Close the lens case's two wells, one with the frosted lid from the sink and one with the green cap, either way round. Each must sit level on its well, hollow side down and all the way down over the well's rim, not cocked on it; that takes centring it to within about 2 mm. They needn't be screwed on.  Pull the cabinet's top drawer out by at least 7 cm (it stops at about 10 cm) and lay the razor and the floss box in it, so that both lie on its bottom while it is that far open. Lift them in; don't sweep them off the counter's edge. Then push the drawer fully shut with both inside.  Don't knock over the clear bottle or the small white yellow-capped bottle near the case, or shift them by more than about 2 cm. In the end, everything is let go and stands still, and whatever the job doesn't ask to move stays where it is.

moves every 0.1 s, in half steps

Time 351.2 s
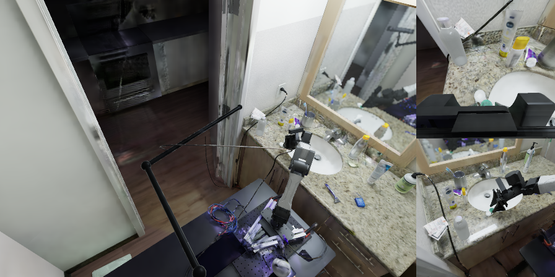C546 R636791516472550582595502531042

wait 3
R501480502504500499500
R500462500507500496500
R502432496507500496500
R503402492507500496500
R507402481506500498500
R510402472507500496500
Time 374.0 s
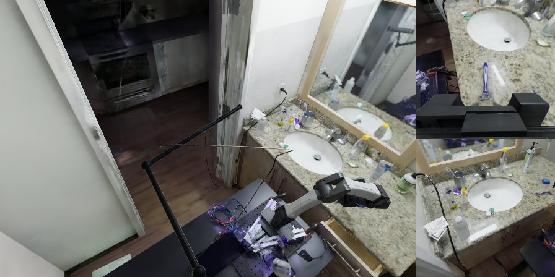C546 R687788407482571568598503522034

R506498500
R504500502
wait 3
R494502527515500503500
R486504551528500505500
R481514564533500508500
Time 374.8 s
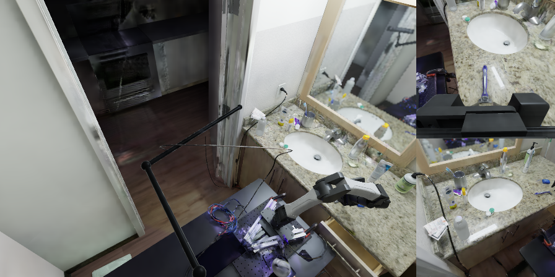C546 R687788409483569570598502522034

R480528562533500508500
R488534545524500506500
R497538527517502501500
R500532516513502499500
R499526511510502499500
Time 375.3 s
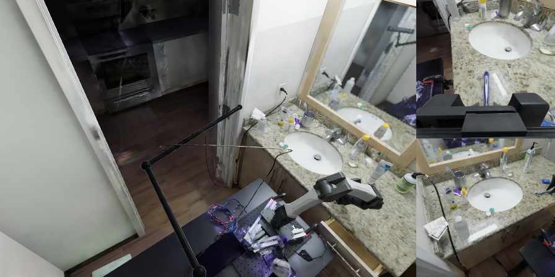C546 R685794416480560577597503523034

R499518508508502501500
R498512507506502500500
R495508507507502502466
R492508507505502503466
R491508505505502503480
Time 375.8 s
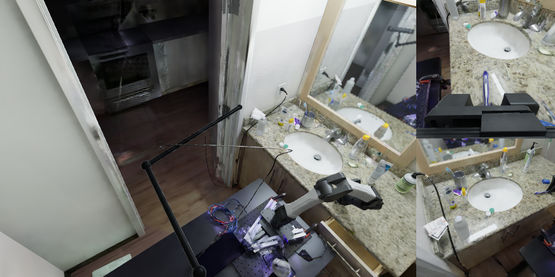C546 R686795417481559578597501523016

R491506505505502503484
R493506504503502503484
R494508500500500503484
R493478492495502504490
R495446488492506507490
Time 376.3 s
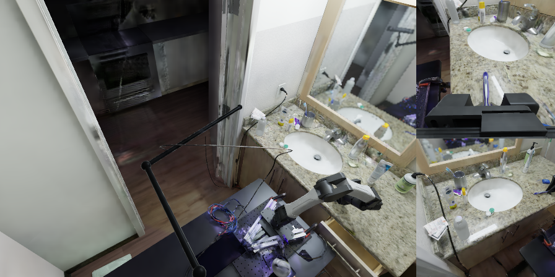C546 R685795418481556580598502522016

R496442477485516513490
R497440463477528520490
R496446453471538525490
R495446449470542526490
R498446443468546525490
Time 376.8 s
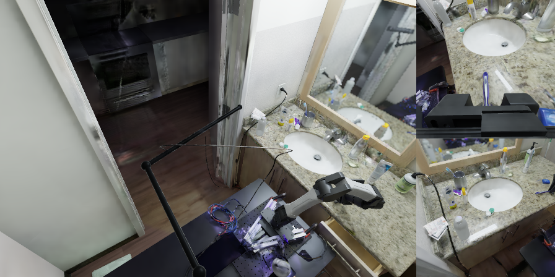C546 R683792414483562576598518507016

R504446441469550522490
R507448441470552521490
R508448442470552518490
R511450443471554515490
R512452444472554514490
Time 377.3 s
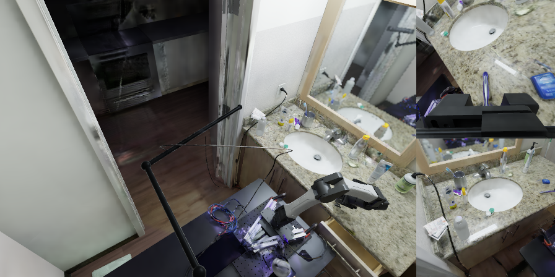C546 R681789406490572569591535476016

R514454443472556511490
R512456444474556512490
R511456443474558512490
R510458444475558511490
R510458444477560510490
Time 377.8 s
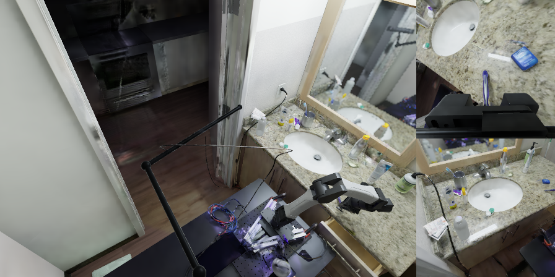C546 R681787399500580560574541446016

R508458445475560508490
R505458445478562508490
R501460446478562508490
R501462446481564509490
R501464446482564507490
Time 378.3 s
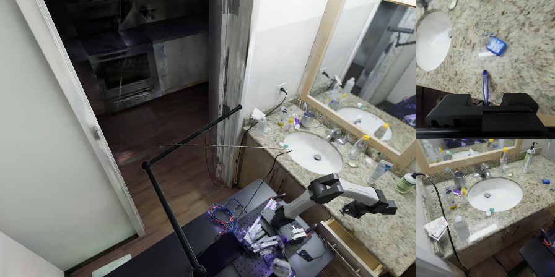C546 R682784392511586550547539421016

R502464448483564504490
R501464449483564504490
R501462449484564503490
R502462448486566502490
R502462448486566502490
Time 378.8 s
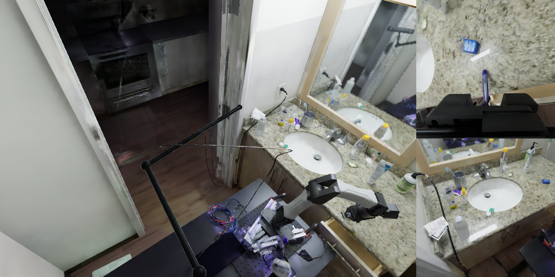C546 R681782386519590539518536408016

R501462449486566499490
R502462451487566498490
R501462452489566496490
R504462449489566496490
R504462449489566494490
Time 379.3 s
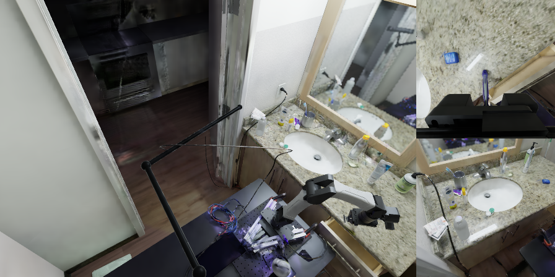C546 R681781379527593525480531407016

R502462451491566492490
R502462451491568492490
R502460451491568489490
R505460451491568489490
R504460449492568488490
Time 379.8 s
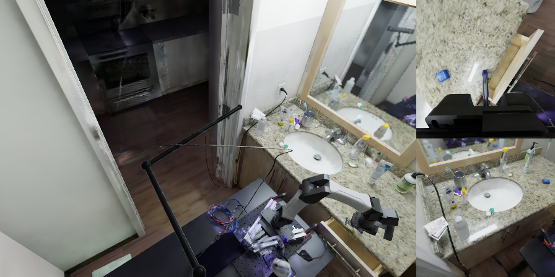C546 R680779373533594511448528419016

R504460449493568485490
R502462448493568485490
R501460449494566484490
R505478454500558484490
R504498459507548486490
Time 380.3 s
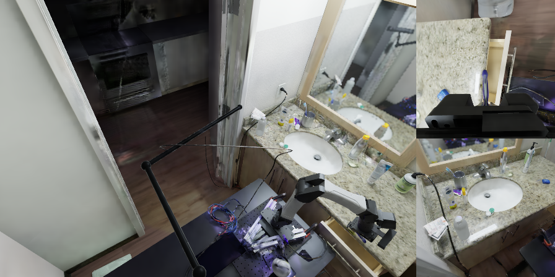C546 R680779367537593499425530441016

R504528470518530493490
R506546482524514495490
R512554492530502495490
R514558501531496497490
R514548504527492495490
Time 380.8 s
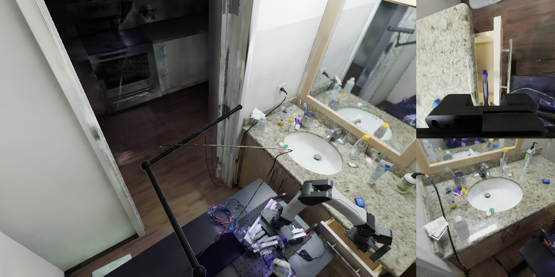C546 R679791364534593509419534453015

R514520504519492491490
R518510503515494490490
R518508503513494491490
R517514501512496492490
R513514499512496495490
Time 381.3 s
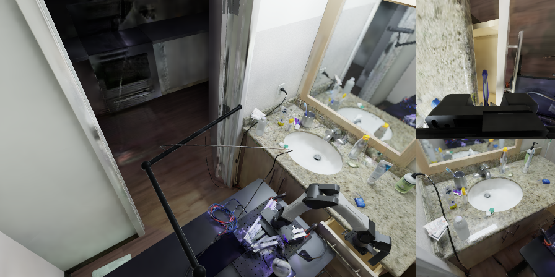C546 R681797365535592519421540453015

R511510498509496495490
R511508498509498495490
R511506498509498495490
R513506497509498495490
R510500496506498495490
